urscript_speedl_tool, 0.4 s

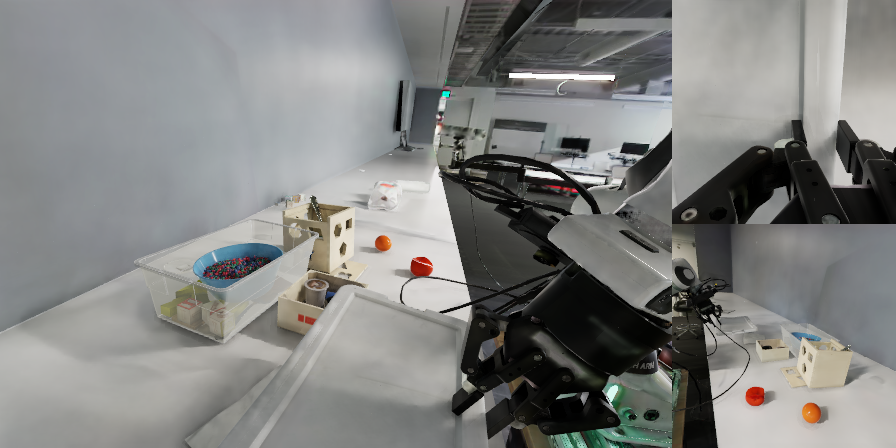R 157 251 247, -41 89 17, 84 45 -32, 28. Camera 362, 2 29 96, 100 -8 0

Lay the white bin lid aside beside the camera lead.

speedl(in_tool([-0.048, 0.110, 0.006, 0.03, -0.02, -0.04]), a=5)
rq_move(255)
